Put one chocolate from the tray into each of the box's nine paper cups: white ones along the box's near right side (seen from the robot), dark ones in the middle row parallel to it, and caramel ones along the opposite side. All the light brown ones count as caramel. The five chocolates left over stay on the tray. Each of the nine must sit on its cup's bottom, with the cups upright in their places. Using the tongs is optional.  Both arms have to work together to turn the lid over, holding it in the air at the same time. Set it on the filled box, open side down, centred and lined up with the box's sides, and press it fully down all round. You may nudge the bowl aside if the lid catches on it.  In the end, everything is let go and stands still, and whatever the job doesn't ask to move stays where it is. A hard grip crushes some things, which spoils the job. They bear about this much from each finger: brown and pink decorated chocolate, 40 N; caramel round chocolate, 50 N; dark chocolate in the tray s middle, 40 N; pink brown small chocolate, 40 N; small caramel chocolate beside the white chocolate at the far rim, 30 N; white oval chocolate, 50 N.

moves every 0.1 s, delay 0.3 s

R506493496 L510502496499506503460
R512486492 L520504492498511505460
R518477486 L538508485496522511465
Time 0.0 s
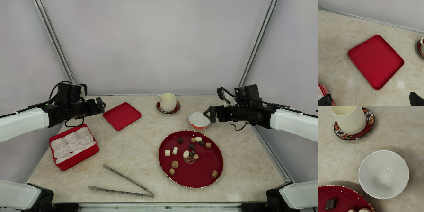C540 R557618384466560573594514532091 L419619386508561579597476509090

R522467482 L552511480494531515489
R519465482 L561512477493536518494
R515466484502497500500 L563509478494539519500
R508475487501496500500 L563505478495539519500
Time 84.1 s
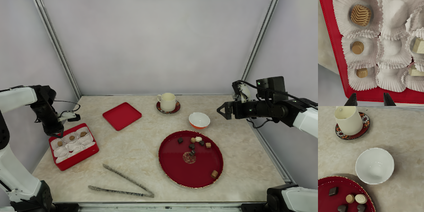C540 R567606376466559573594514532091 L378641365493599509559511420030

L586491491506493489500
L586491492507492489500
L586490495508492488500
L586489497508492488500
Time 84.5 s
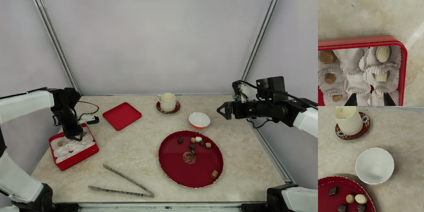C540 R567606376466559573594514532091 L403641360499600509556508417030

L587489497508492487500
L588490498507492487500
L590490501507492487500
L592487504508492487500
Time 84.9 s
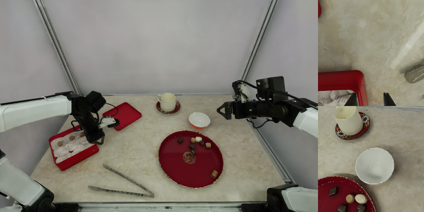C540 R567606376466559573594514532091 L429641355506599513555508417030

L592485505509492486500
L592484504509492486500
L592484504509492486500
L592485503509493486500
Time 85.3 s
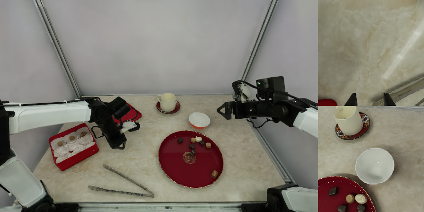C540 R567606376466559573594514532091 L454643350513598515556506417030

L593485502509493486500
L594491502509494486500
L597496503508494486500
L593503505508495487500
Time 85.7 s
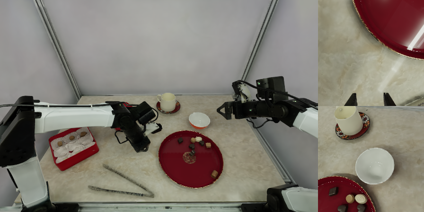C540 R567606376466559573594514532091 L480643348520596520557505418030

L589508507507495487500
L577508509507495488500
L568505511506495489500
L553499511506496490500
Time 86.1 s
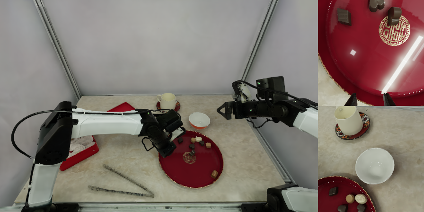C540 R567606376466559573594514532091 L506648346527593524558505419030

L542493510505497491500
L527488507505497493500
L520485505504497493500
L514484504504498494500
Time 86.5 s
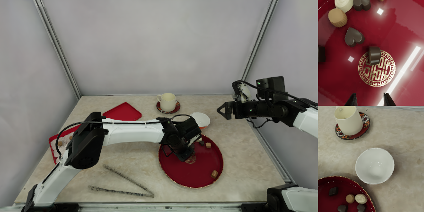C540 R567606376466559573594514532091 L523656348531591527560504420030

L513485503503498495500
L513485503503498495500
L513485503503498495500
L511487502503499495500
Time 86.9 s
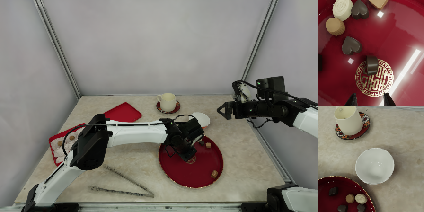C540 R567606376466559573594514532091 L526656349532590529560504420030

L507493500502499497500
L504498501
L502498502
L502498502
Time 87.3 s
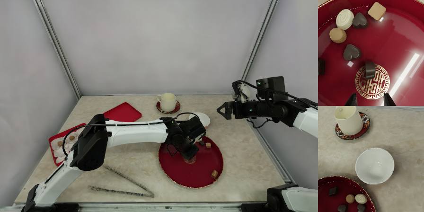C540 R567606376466559573594514532091 L529653349534589531561504421030

L502499502
hold
hold
hold
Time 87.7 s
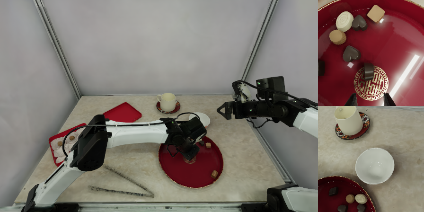C540 R567606376466559573594514532091 L529653349535588532562504421030

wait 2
L501506504
L502512508
L505518510
L508523510
L508521511
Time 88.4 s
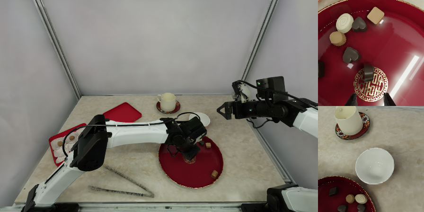C540 R567606376466559573594514532091 L530653349536588532562504422030

L508517511
L506511510
L504506509
L503502507
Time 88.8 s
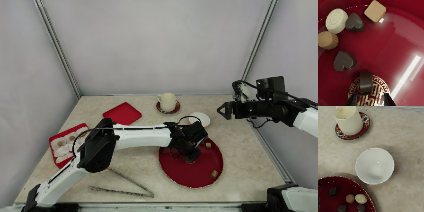C540 R567606376466559573594514532091 L532660351535588532562504422030

L502501506
L501501506
L500501505
L499502505500501500495
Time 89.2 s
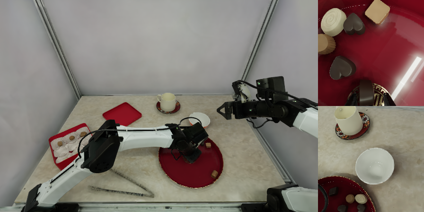C540 R567606376466559573594514532091 L533662352535588532562504422030

L499502505500501500495
L499502504500501500494
L499502504499501501494
L499502502499501501494
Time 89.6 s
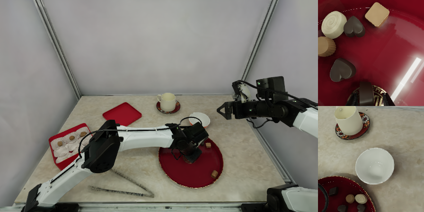C540 R567606376466559573594514532091 L534662352535588532562504422027

L500501499499501501494
L497501496499501501494
L497501496499501501494
L497501496499501501494
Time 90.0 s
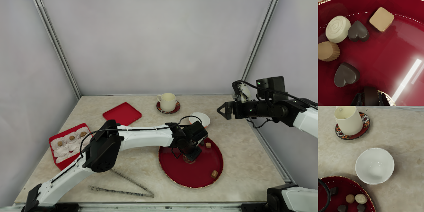C540 R567606376466559573594514532091 L534663354536587533562503422018

L497501496499500501495
L497501497499500501495
L496490497499500501507
L496479496
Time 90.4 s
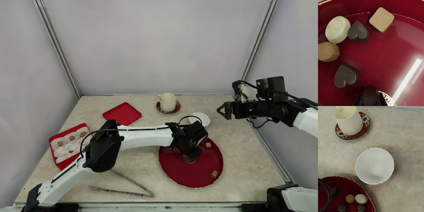C540 R567606376466559573594514532091 L534663354536587533562504422014

L494463493
L492446491
L488431492
L487418494502498496500
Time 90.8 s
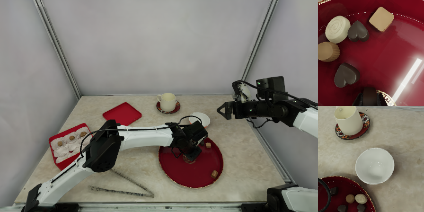C540 R567606376466559573594514532091 L534663354535588532562504422014

L478418498503495495500
L470427503503491494500
L451448506502486496500
L437468508502482498500
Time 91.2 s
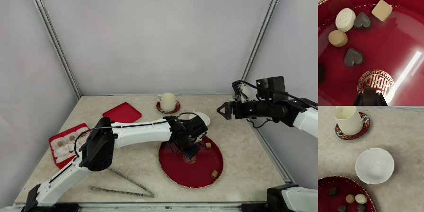C540 R567606376466559573594514532091 L529653352531590530561505421014

L426480515502478498500
L425479521505475495500
L426477523506474492500
L427475522508474491500
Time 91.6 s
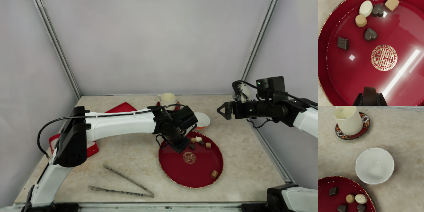C540 R567606376466559573594514532091 L513641349527591530567505426014

L428477522508474491500
L428480522508474492500
L427483521507474493500
L424486520507474495500
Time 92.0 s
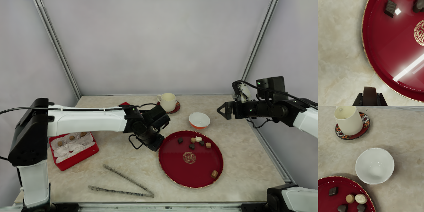C540 R567606376466559573594514532091 L486640351518592535582506442014

L423487519507475496500
L421488518506475496500
L420490518506476497500
L419491517506476498500
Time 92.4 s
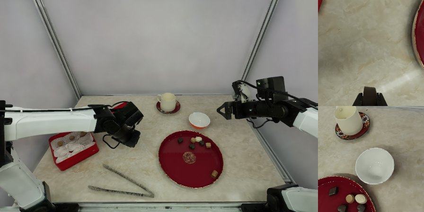C540 R567606376466559573594514532091 L462639353511591541593505463014

L420493515505477499500
L420494513504478500500
L419495511503480500500
L419497509502481501500
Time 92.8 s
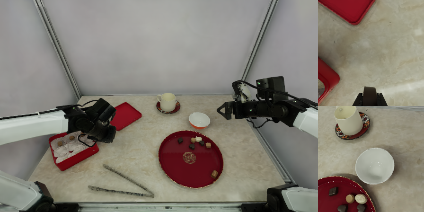C540 R567606376466559573594514532091 L436637356502589545599503488014

L427502507501484501500
L435507506501487501500
L450514505501491501500
L459517507502494501500
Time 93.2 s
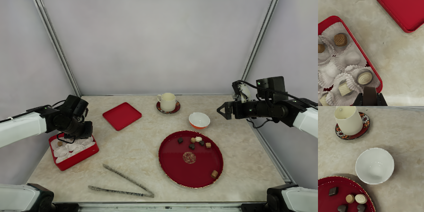C540 R567606376466559573594514532091 L409636359491588546599503515014

L474513510504497500500
L482510512505498500500
L490505513505500500500
L496502511504501501500
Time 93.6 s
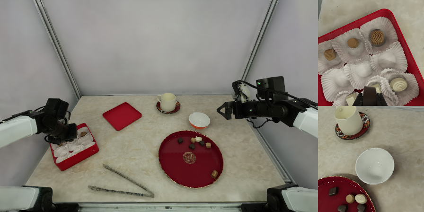C540 R567606376466559573594514532091 L392642358484590541596504528014

L498499510503501501500
L499499508
L499499507
L499499507
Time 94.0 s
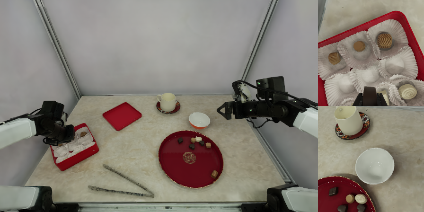C540 R567606376466559573594514532091 L389644359484589543596503529014

L499499506
L499498505
L499498503
L499498502
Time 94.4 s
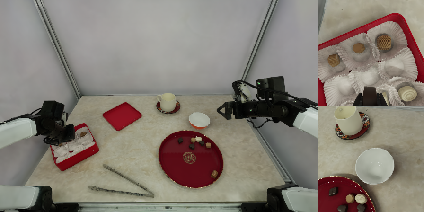C540 R567606376466559573594514532091 L389644360484589543596504529014

L499498501
hold
hold
hold
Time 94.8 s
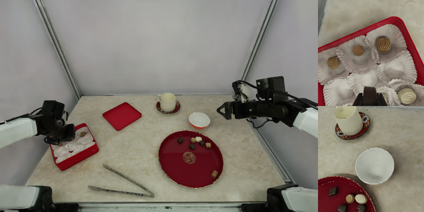C540 R567606376466559573594514532091 L389644361484588545596503529014

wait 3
L499507500
L498515501
L498526500
L498536498
L498538497
L499534500
L499524503503500500500
L499518503504500500500
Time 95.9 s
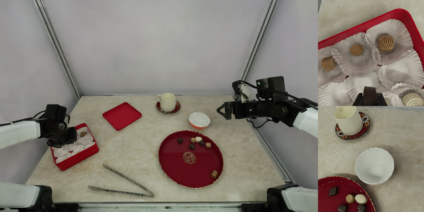C540 R567606376466559573594514532091 L389651361483589543596504529014

L499512502503500500500
L499509501
L500508499
L500507496
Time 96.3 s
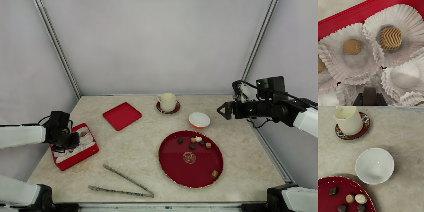C540 R567606376466559573594514532091 L389659361483588544596504529014

L500507494500499500514
L500507493499499500505
L500507493
L500505495499499499495
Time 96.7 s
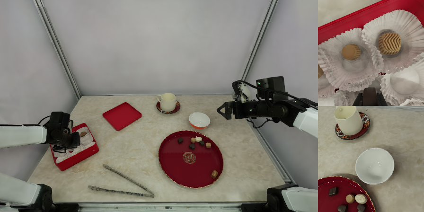C540 R567606376466559573594514532091 L388659363483587546596503529016

L500503497
hold
hold
L500488500
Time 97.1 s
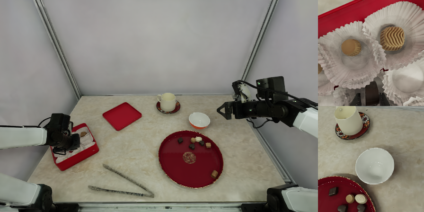C540 R567606376466559573594514532091 L388661361483588545596504529020

L500477500
L500461500
L500447503
L505446503501501500500
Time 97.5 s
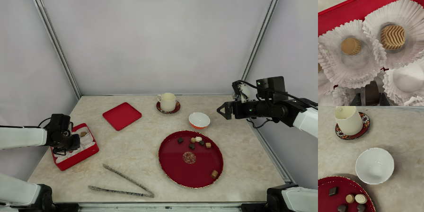C540 R567606376466559573594514532091 L388661361483588544596504529020

L509454497498503499500
L522471491496506500500
L533481490495509500500
L552488491497515500500
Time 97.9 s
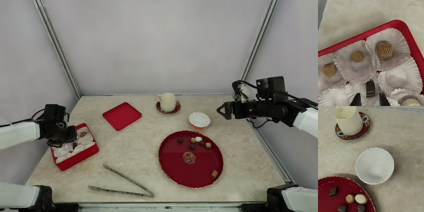C540 R567606376466559573594514532091 L388647364483586549596503529020

L561490493498517500500
L570489496500519500523
L575488498502520500523
L577490500502521500515
